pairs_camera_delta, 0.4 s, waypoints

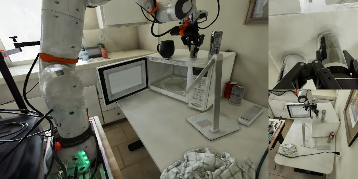R 370 -248 814, 39 72 57, -57 -30 77, 43. Camera 518, -9 -90 -42

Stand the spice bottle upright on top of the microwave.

position x=+3 y=+2 z=+8 rotation rx=+1.0 ry=+0.1 rz=-1.0 grip=-39
